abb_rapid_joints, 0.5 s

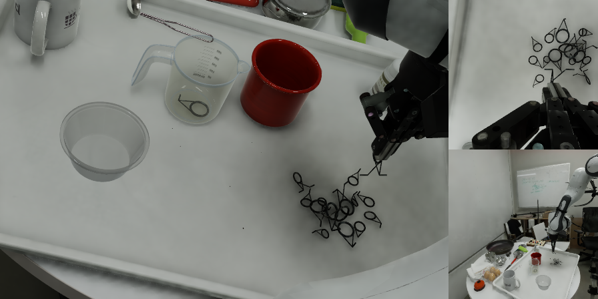R joints -5 24 -5 -137 5 162 -33, 487 -95 98, 0 0 -100, -33 94 0, 2. Camera -93 177 705, 64 -11 -76, 14 -95 26
MoveAbsJ [-5.2,24.3,-5.1,-136.9,5.4,161.7,-33.2], vmax, fine, tool0;
g_MoveTo 2.1;

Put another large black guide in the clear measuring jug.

MoveAbsJ [0.5,17.1,-4.8,-137.6,4.1,156.5,-26.1], vmax, fine, tool0;
g_MoveTo 0.0;
